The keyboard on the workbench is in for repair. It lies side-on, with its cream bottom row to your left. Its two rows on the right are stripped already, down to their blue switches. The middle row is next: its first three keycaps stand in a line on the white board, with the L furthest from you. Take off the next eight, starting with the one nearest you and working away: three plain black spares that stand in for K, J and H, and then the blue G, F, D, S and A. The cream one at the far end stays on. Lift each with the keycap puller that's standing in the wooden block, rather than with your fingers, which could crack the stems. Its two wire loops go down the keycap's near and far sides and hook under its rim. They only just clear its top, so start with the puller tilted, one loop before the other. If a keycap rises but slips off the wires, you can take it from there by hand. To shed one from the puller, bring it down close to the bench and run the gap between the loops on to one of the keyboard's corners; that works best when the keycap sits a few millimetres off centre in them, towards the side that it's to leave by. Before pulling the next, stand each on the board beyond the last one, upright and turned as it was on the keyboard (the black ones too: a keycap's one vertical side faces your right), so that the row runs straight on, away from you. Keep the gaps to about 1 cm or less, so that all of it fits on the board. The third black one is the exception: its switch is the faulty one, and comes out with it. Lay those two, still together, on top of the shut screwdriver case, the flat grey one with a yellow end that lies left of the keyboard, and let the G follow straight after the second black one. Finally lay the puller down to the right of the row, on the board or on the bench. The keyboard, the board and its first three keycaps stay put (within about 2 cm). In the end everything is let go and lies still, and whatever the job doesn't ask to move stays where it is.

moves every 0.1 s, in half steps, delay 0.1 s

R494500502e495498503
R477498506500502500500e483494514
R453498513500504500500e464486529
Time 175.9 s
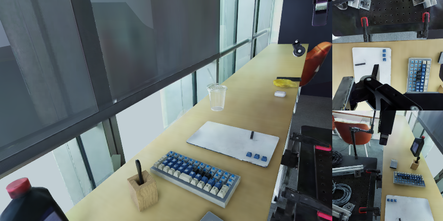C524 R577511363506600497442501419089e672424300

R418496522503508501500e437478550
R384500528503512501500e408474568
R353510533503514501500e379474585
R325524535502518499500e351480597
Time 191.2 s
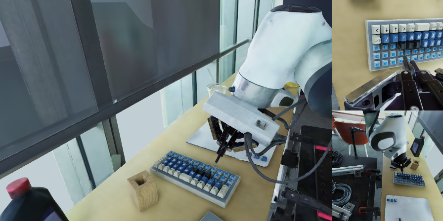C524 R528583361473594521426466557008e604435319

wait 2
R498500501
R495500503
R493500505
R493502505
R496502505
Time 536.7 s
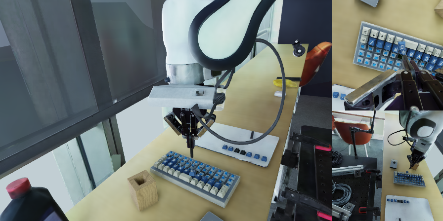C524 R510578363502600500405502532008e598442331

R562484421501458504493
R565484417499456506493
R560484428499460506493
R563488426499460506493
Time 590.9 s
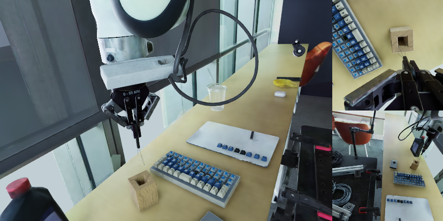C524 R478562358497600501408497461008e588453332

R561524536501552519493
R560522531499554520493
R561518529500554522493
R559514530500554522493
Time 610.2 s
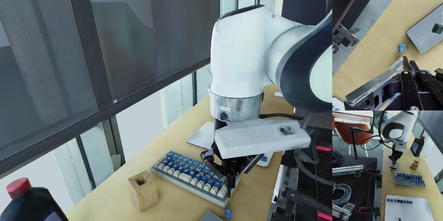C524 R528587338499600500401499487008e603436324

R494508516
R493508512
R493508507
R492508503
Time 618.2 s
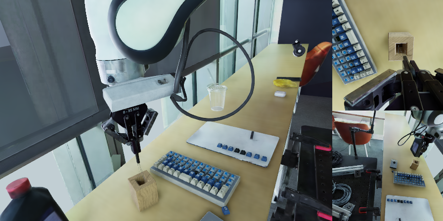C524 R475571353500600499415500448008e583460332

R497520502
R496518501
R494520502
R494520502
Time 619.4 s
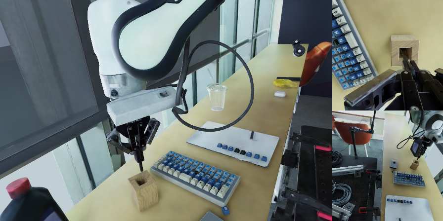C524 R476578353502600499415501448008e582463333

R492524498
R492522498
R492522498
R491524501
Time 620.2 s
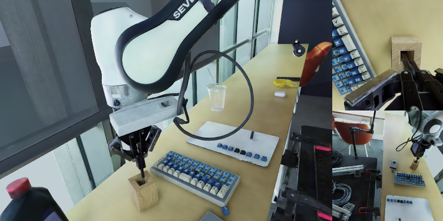C524 R476583353502600499415501448008e581465333

R491522501
R491522501
R491522501
R491516501
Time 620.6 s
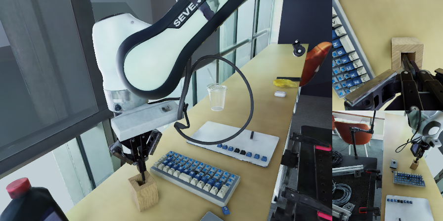C524 R476586353502600499415501448008e580466333

R491512501
R491508501
R491506501
R491506501
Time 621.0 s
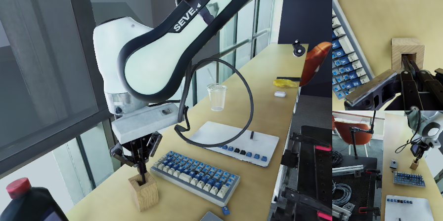C524 R476587353502600499415501448008e580467333

R493504500
R496504501
hold
hold
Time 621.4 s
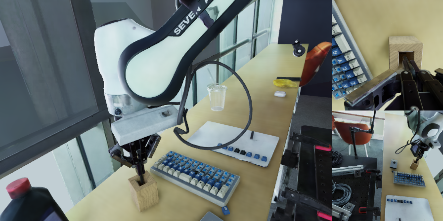C524 R475587353500600499414499448008e579468333

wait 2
R504498499
R503498501
R504498502
R504498502
R503498501
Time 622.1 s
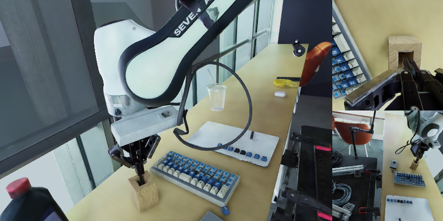C524 R475588353500600499415499448008e579468333

R504498499
R503498498
R503498498
R503498498
hold
hold
R503496501
R502496499
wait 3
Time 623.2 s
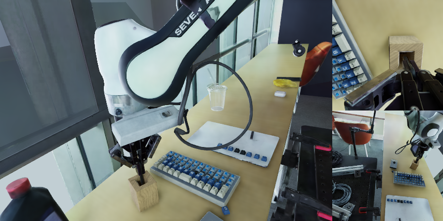C524 R475587353500600500415500448008e579467333

hold
hold
R500500500500500500525
R500500500500500500525
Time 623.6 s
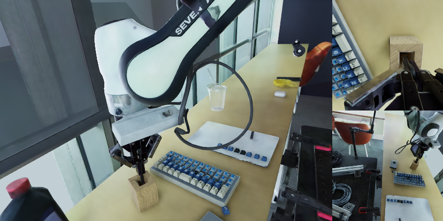C524 R475587353500600500415500448008e580467333

R503486493500500500524
R508474487500500500515
R516448474500500500507
R526426463
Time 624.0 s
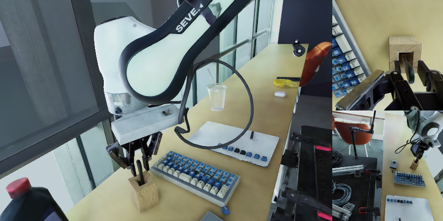C524 R475586352500600500415500448032e580465332

R547428456499504498500
R570438454499510498500
R589476463498516497500
R600510476499520498500
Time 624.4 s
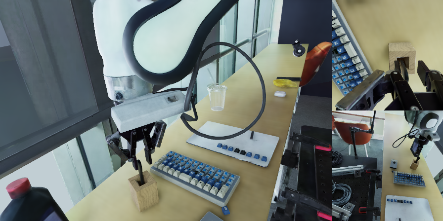C524 R480576347499600500413500450032e585457330

R601532484499522498500
R600544490500522500500
R596544488500522500500
R590540487500522500500
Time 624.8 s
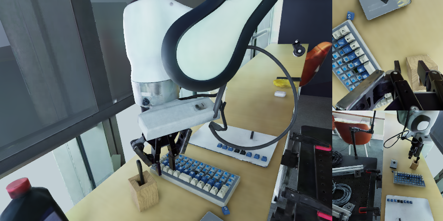C524 R496582345501600500408501462032e591449328

R589536485498524501500
R586534485498524501500
R583532487499522503500
R583534487499522503500
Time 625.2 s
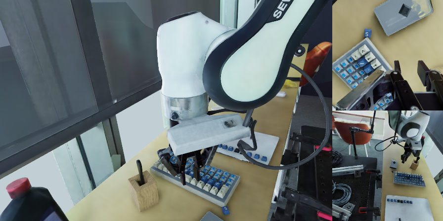C524 R508588343501600500404501472032e593446327

R582534485499522503500
R578534486500522500500
R553520488500516500500
R535524491501512502500
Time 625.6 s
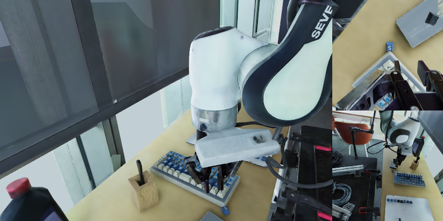C524 R521595342501600500401501483032e595443326

R520526491499508503500
R516530491499508503500
R513532494499506503500
R502528496
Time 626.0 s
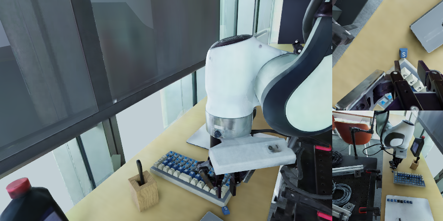C524 R527599341501600500401501488032e596443326

R493530497
R486530497
R481530496
R481532496
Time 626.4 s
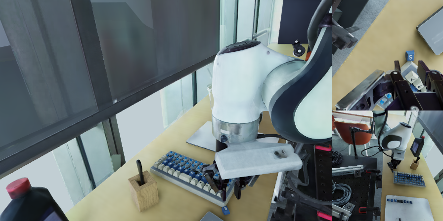C524 R530601341500600500401500490032e595444326

R479532497
R478534496
R476528497
R474524498
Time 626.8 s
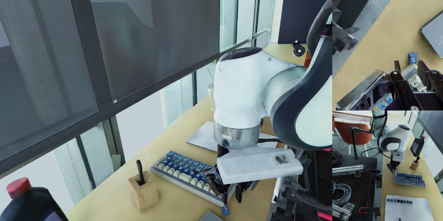C524 R530604341500600500401500490032e593445326

R472518498
R472514498
R472514498
R472514498
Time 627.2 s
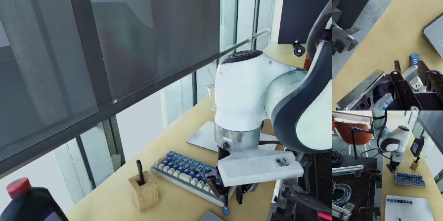C524 R531605341500600500401500490032e593446326

R474514498
R482512498
R490508500
R497502499
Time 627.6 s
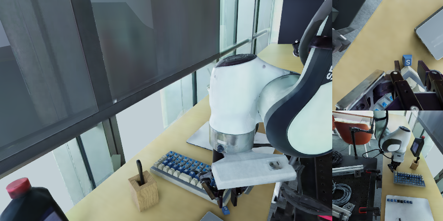C524 R527606341499600500401499490032e591448326

hold
R503494498
R503494498
R504494499
R504494499
R504494499
R504494499
R504494499
R504494499
R504496499
R506496498
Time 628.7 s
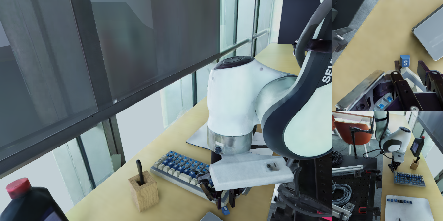C524 R527607341499600500401499490032e590449326

R506498498
R504498499
R506500501
R504500499
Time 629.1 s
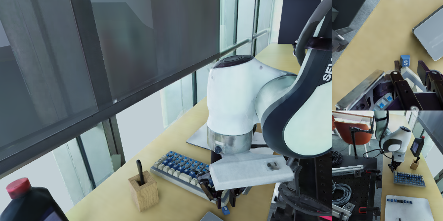C524 R527606340500600500401500489032e591448326

hold
hold
hold
hold
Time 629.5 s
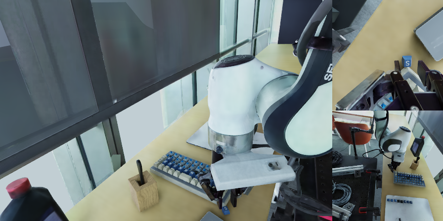C524 R527607340500600500401500489032e591448326

hold
R500506500
R500512500500502500500
R499514498
R499520498
R499526498
R497530499
R496528501
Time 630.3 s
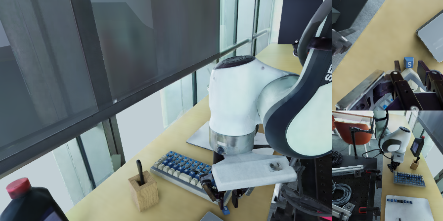C524 R528607340501600500401501490032e591448326

R493524500
R489520502
R487518502
R487518502
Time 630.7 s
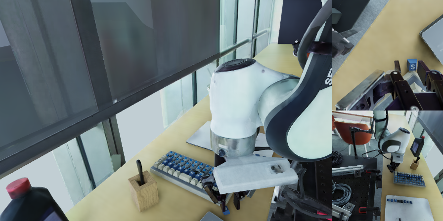C524 R529608340501600499401501490032e590449327

R487518502
R487516502
R488514503
R489508502
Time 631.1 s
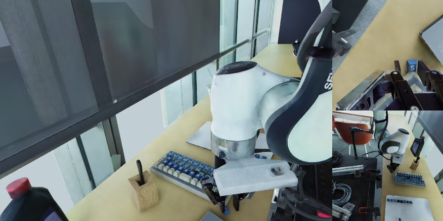C524 R529610340500600500401500490032e589450327

R491504501
R496500501
hold
hold
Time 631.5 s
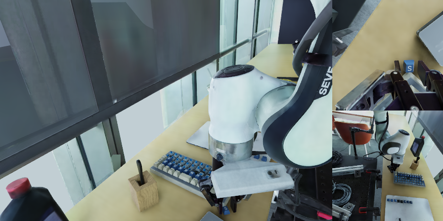C524 R527611340500600500401500490032e588451327

hold
R502498499
R502498499
R502498499
R502498499
R502498499
R502498499
R502498499
R502498499
R502498499
R502498499
R502498499
R502498499500500500468
R503498501500500500468
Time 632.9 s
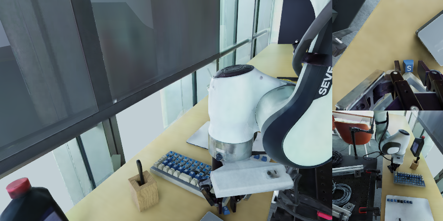C524 R527611340500600500400500490031e588451327

R503498501500500500470
R503498501500500500480
R503498501500500500486
R503498501500500500486
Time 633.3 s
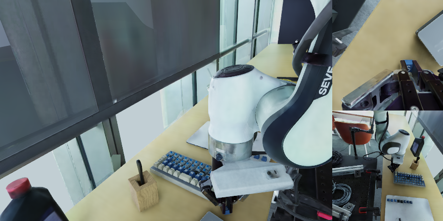C524 R527611340500600500400500490014e589451327

R503498501500500500486
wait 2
R503498501
hold
R502480499
R503464498
R502438496
R505420494
R509424523501510497490
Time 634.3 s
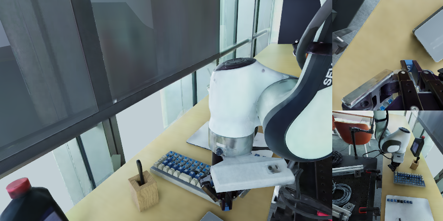C524 R527606340499600500400499491014e591448327

R511434551499518496490
R513456561499518496490
R514478578499522496490
R514496587499524498490
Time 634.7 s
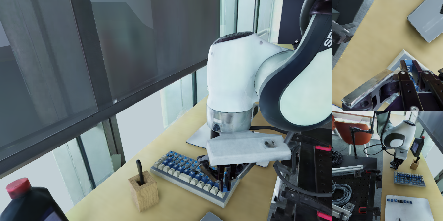C524 R527597346499600500400499498014e597442327

R511504594499526498490
R505506572499520498490
R498508574499520498490
R493508578498522497490
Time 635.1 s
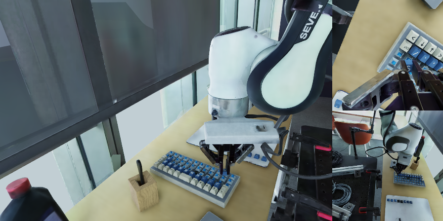C524 R530596358499600501400499510014e598442331

R492510591498526497490
R489514576498520497490
R489518580499520498490
R490520584499522498490
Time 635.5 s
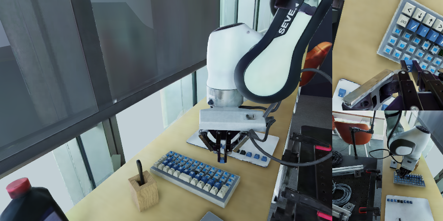C524 R531594369499600501402499521014e599442334

R491522596499526498490
R490520577498520497490
R489520583498522497490
R488520586498524497490
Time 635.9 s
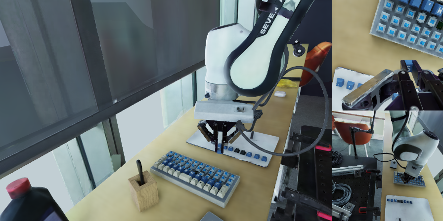C524 R532595380499600501405499531014e598444338

R489520597499526498490
R488520578499520498490
R489522583499520498490
R488522586496522498490
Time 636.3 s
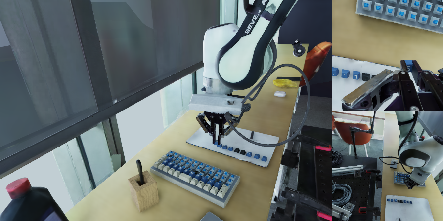C524 R533595392499600501409499542014e597447342

R491522596496526498490
R489522580496520498490
R489532576499518498490
R488540564499516498490
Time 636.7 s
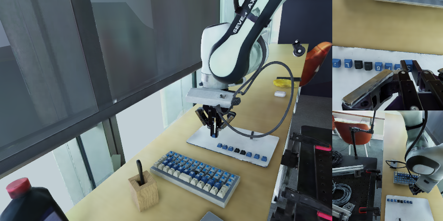C524 R533595403499600500415499552014e597450346

R488546557499514498490
R487546552498512497490
R488540542498510497490
R487538531499506498490
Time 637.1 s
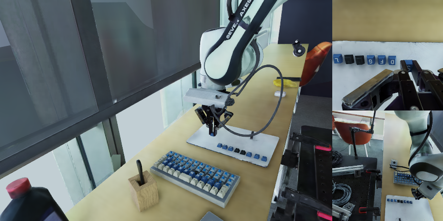C524 R534598410499600501418499558014e595454349

R487538521
R489538515
R489540515
R489540515
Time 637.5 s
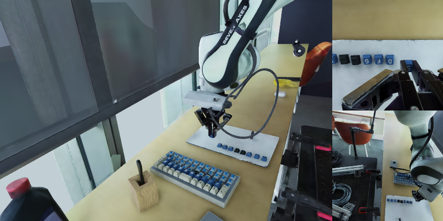C524 R534601411500600500419500559014e594456351

R487540513
R486536515
R486530515
R484526516
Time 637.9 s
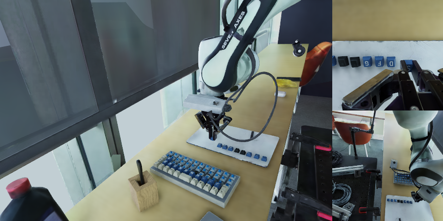C524 R534604411501600500420501559014e593458351

R484522516
R486520515
R486520515
R487520513
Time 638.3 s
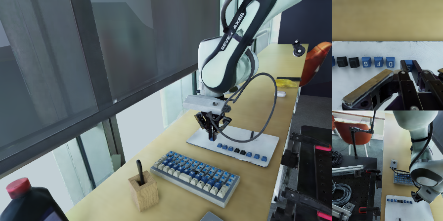C524 R534604411501600500420501560014e592459352

R489520512
R490516510
R493510505
R497502502
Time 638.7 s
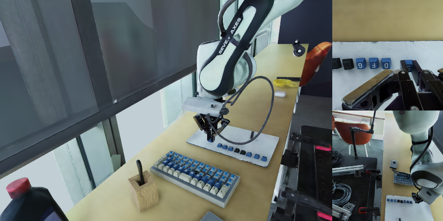C524 R532607413500600500420500560014e591461352

hold
R499494498
R501494497
R502496496
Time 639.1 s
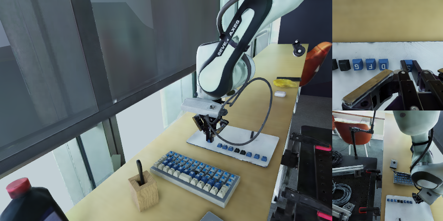C524 R532608413500600500420500560014e591462353

R505496497
R505496497
R505496497
R505496497
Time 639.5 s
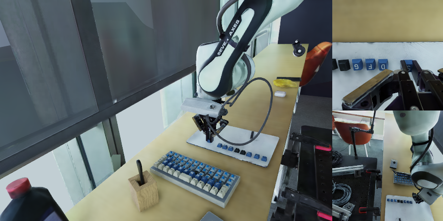C524 R532607413500600500420500559014e591462353

R505496497
R505496497
R505496497
R505496497
R505496497
R503498498
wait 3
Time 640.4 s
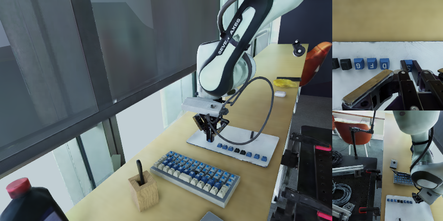C524 R532607413500600500420500559014e591461353

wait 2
R502506499
R503512498
R503514498
R500516500
R498518501
R495516503
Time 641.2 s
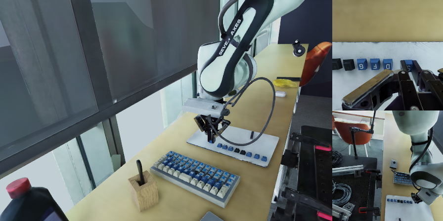C524 R533608412500600499420501559014e591461353

R495516503
R495514506
R495514506
R495514506
R495514506
R495514506
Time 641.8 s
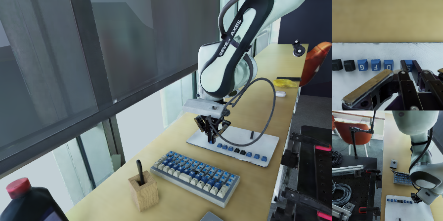C524 R533608412500600500420501559014e591462353

R495512506
R495506506
R493502505
R493498505
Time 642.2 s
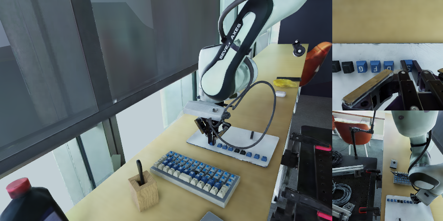C524 R533610412500600500420500559014e591463353

R493498505
R497500502
hold
hold
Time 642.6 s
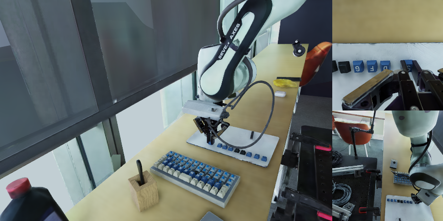C524 R532610413499600501420499559014e591463353

hold
R501500497499500498514
R501498497499500498508
R502498499499500498508
